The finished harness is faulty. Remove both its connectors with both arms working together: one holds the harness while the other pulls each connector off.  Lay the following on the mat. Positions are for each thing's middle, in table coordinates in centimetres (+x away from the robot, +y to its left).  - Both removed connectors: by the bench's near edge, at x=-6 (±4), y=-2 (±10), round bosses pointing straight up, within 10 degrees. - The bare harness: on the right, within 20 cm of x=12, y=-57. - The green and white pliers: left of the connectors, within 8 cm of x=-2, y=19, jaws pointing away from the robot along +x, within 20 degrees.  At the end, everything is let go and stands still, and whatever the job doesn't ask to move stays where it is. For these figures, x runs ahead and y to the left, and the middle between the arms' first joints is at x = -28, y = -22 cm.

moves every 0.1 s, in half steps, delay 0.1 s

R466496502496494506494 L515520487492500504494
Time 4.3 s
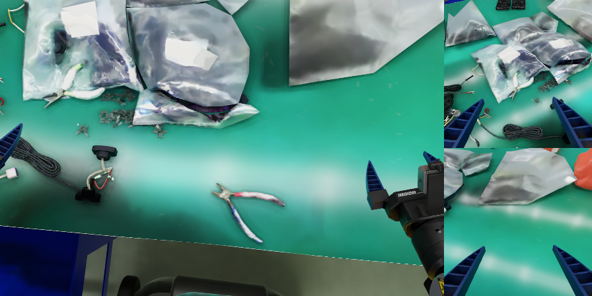C580 R589731284488558580599498517102e587678163 L409704299540558571587499452102e406686195

R432492503495486512494 L529538475482500509494
R392484509493478516486 L554568453471500515485e486478461
R372484508489474521488 L569588441463498522488e480472459
R362478513491472522483 L579600428459502524482
R364480511491472520488 L581596430459502522487
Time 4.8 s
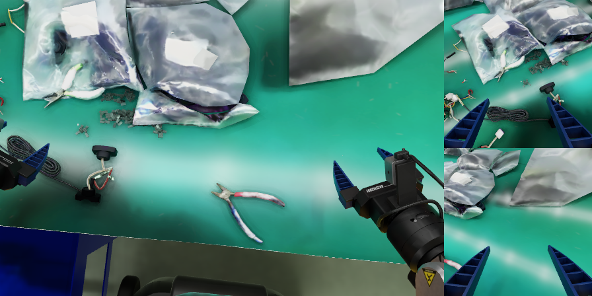C580 R566728284467561572594514531085e589681168 L419720290529578556589499455083e404684190

R362480511491470520484 L579594434459502522481e483496529
R360478511489470523489 L583590438461502522487e480500549
R386484509491476518488 L564572447469504518488
R408486508495482514492 L550550464477504511493
R452494504496490508500 L521526483488502507500e468480540
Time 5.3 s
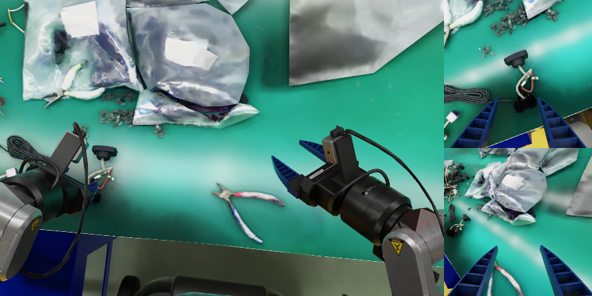C580 R534724286441558556580533550062e589686183 L437741274513596527590500456057e403684197

R484498501 L504508496496504504500
hold
hold
hold
hold
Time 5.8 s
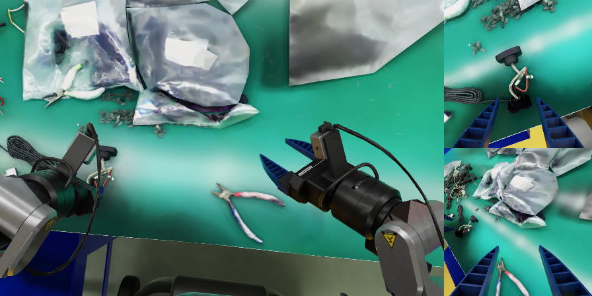C580 R530723287438557554578536552060e589687186 L439743273511597523589500455056e399682202

L502520502
L504538506
L509558512500502498500e495496514
L511572517e495498522
L504556510
L506532506
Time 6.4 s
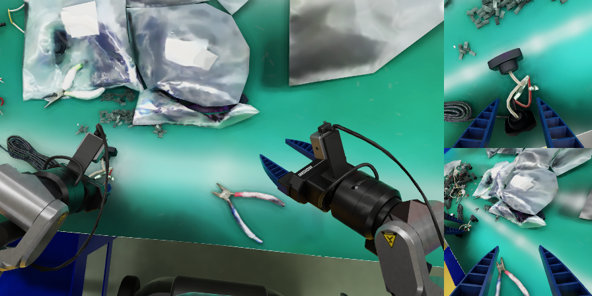C580 R530723287438557553578536552060e589687186 L440756275511597523589500455056e399682204

L504512506
L504504504e492494506
L504500502e492492506
hold
hold
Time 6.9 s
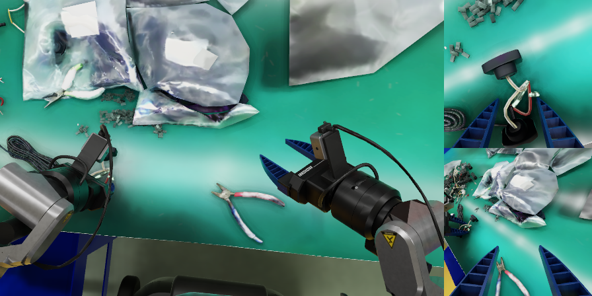C580 R530723287438557553578536552060e589687186 L440759276511597523589500455056e399682206

L500500502502500500460
L500500502502500500460
L502500500500500500460
L502498500500500500466
L502500500500500500466
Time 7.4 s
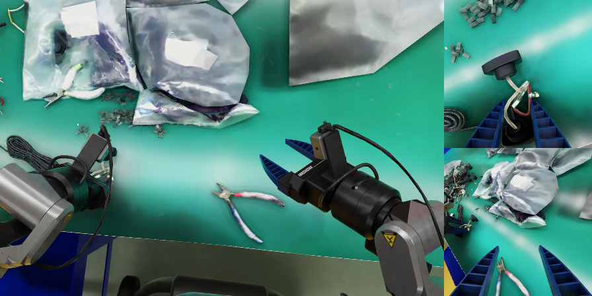C580 R530723286438557553578536552060e588688186 L440759276511597523589500455035e399682206

L500500500500500500466
R474496501498496504500 L500464500
R450492502496490508500 L500428500
R406484509493482516500 L513402519506502496490
R376482510489476521500 L528394533512506489490e458452540
R362478511491472522493 L553404556519510481490e462456546
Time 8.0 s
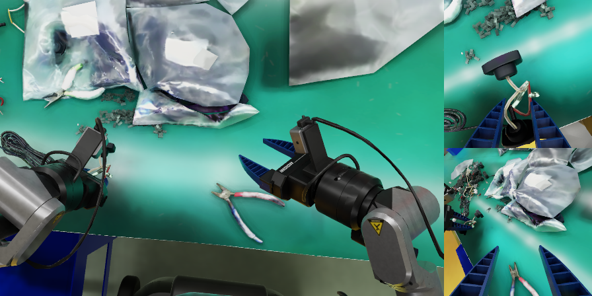C580 R516722286429555544569545557060e585690194 L443744277515596524589498454035e396679208

R362478513491472522493 L569420569525512477490
R364478511489472523494 L584428576527512471490
R364476511489474523500 L590430580527512469490e508504536
R396482509493480516500 L575442570523510473490e508502536
R424488508495486512500e479488559 L561454555519510479490
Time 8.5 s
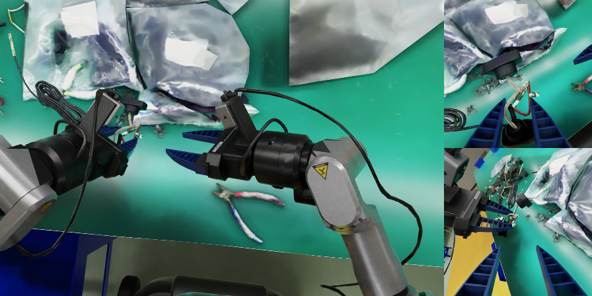C580 R482718288411541520544562565052e573693215 L463724295540582541582488443035e394676217

R464494506496494506500e500488536 L531478529510504490490
R492502502 L508494510
hold
hold
R498498502
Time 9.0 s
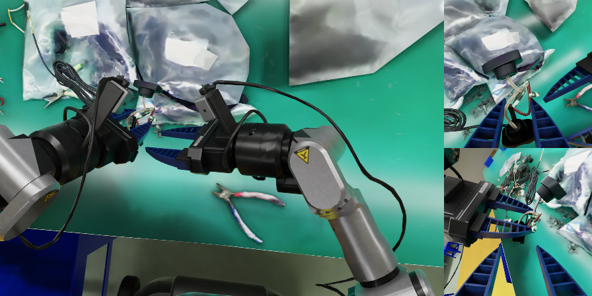C580 R476717289409538515538565565052e571692221 L469720300547576544579486440035e395677220

R498498502
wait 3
R482504505500500500494
R466510508500500500494
R448516508498500500494
R436524511e478490533
R450518506e494488532
R472514501
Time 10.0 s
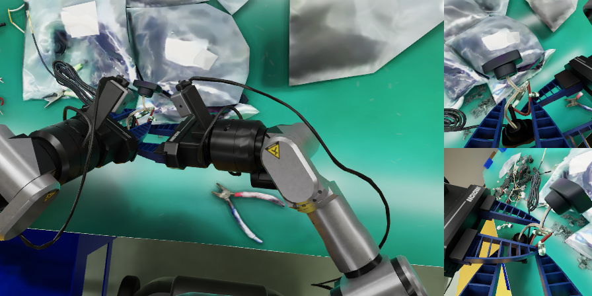C580 R464720291409538516538566565045e565691226 L469720300547577544579486440035e395677220

R490506500
R496502500
hold
hold
R500498500500500500460
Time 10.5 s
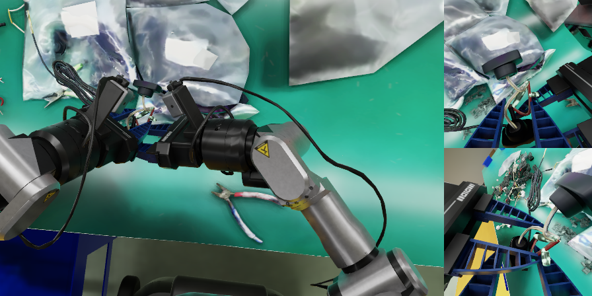C580 R462722292409538515539566565045e564690228 L469720300547577544579486440035e395677220

R500498500500500500460
R500498500500500500470
R498496500500500500471
R498496500500500500471
R498498500502500500471
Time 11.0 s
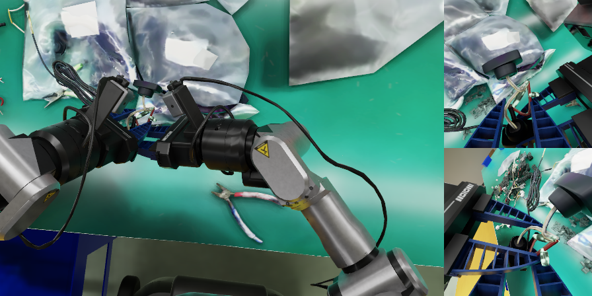C580 R462722292409539515539566564029e564690228 L469720300547577544579486440035e395677220

R498502494
R497508488
R497516480
R497522476e520498499
R497526472e524496501 L500496502
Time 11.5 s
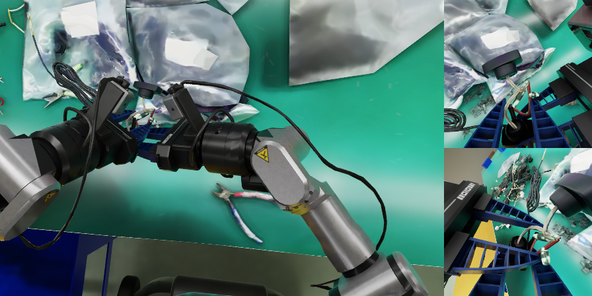C580 R462722291409538517539565565029e565691226 L469720300547577543579486440035e395677220

R498530468498496496490 L500494504
R499524472 L502492506
R502510490 L502496504
R504508500
R504508500
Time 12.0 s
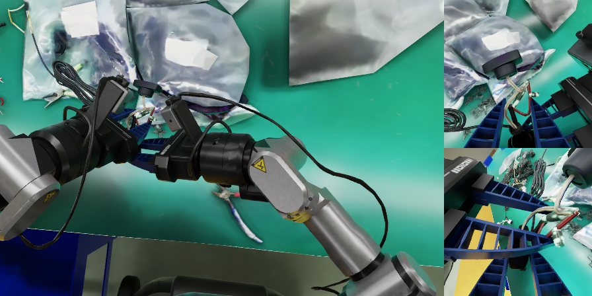C580 R461725287409538515538565565029e568690226 L469720300547577544579486440035e395677220

R504508500
R504506500
R502504500
hold
hold
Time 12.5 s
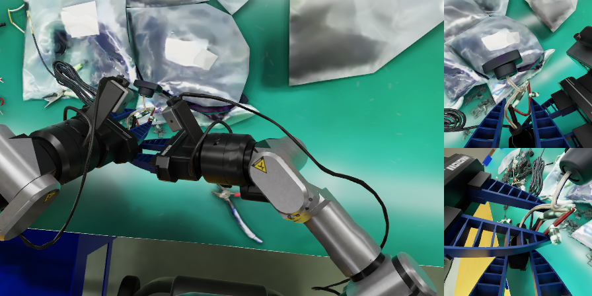C580 R462726287409539516539565565029e568690225 L469720300547577544579486440035e395677221

hold
R503506484508496500490 L498498496496500502490
R506512466516490499490 L498496494492502504490
R509528432530482495490 L495486488484504509490
R508538410544474494490 L493482482477504513490
R494560416550470494490e516506465 L493474480473508517490e488440585
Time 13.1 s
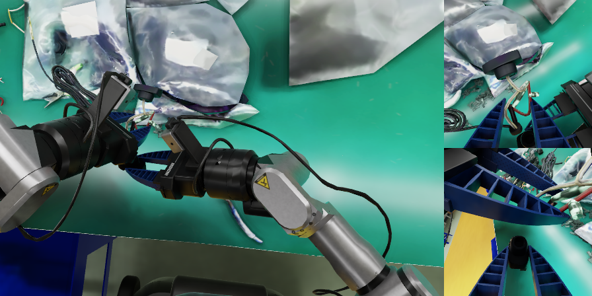C580 R463730277409539514533550580029e570692220 L468719297544583535579484441035e395674227

R483574437550470492490e495506484 L493472478469508520490e492428592
R476586453548470490490 L489470481469508522490
R468586463546472494490 L493470478469510522490
R477576477534480494490 L495472480473508517490e506406574
R485566485520488495490 L487476485477506517490
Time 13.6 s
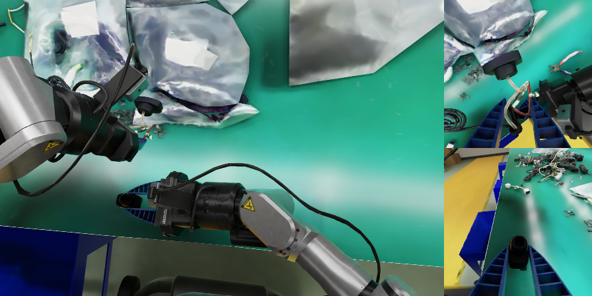C580 R458750264409540507510506599029e567694216 L467712290530595505577479440035e396659247

R492544494508494498490 L492484492485504513490
R496524500 L496490496490502508490e507458524
R498506504500502502520e505496516 L496494498494500504490
R500500504500502500520e513494515 L496496502
R504504500502498498516
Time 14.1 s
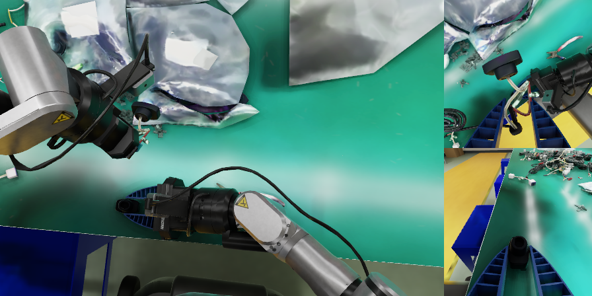C580 R457758262409541507507500600038e562694217 L466709288522597494578478441035e398646256

R498496502 Le494482500
Le494482500
hold
hold
hold
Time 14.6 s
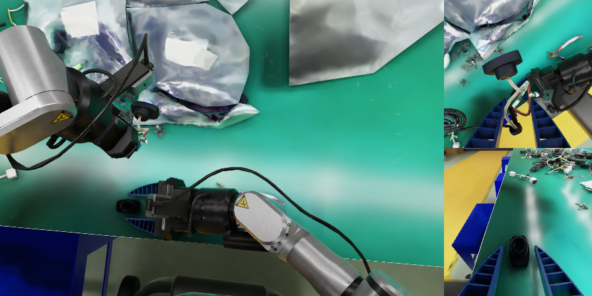C580 R457758262409541506507500600047e563694217 L466709288522597494578479441035e397644256

hold
R512488499
R524476497
R552454503516500495500
R571430515532500492500
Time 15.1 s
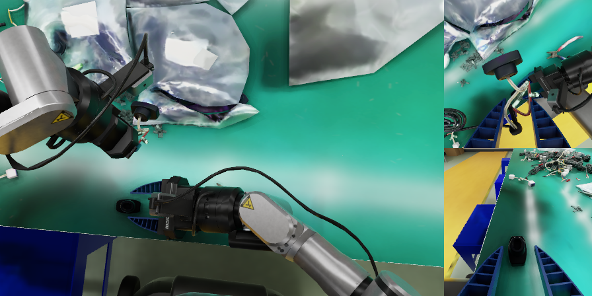C580 R459755263409541506507499600047e566694217 L466709288522597494578478441035e397644256

R583412522544500490500
R585408528549500488500
R570404539553500487500
R557404555553500487500
R531400571554500489500
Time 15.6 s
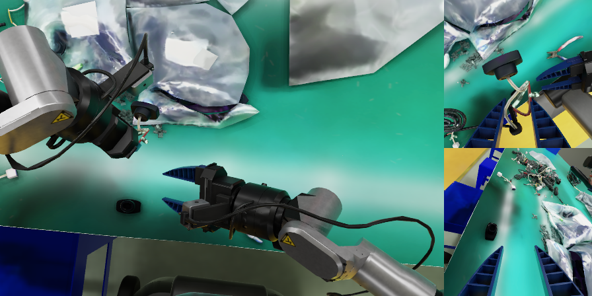C580 R480732273414544526505455589047e590686212 L466709288522597494578478441035e397644256

R516402585555502487500
R504404584552502490500
R500408582548502490500
R501436558536502492500
R500458536522500497500
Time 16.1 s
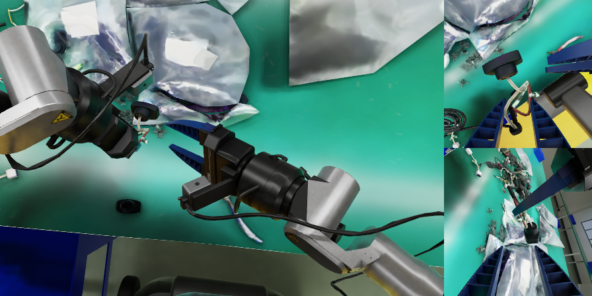C580 R483709293419536547498420560047e591685215 L466709288522597494578478441035e397644256

R501484516510500498500
R502494508
hold
hold
hold
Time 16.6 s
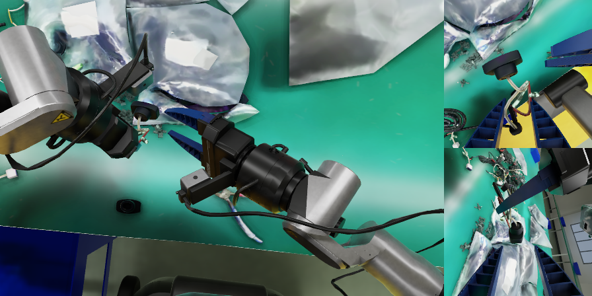C580 R483705296420534549497416553047e590685216 L466709288522597494578478441035e397644256

R486510507
R471518513
R451526522500498500500
R439528531
R453522526
R471512515
